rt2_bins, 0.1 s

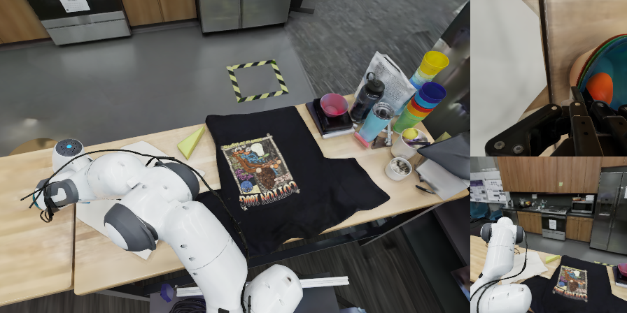R 485 623 65, -1 46 -89, 1 89 46, 5. Camera 3 42 1092, 48 -6 -88, -12 -99 0

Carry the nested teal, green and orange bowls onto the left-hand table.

0 128 128 128 128 128 128 255
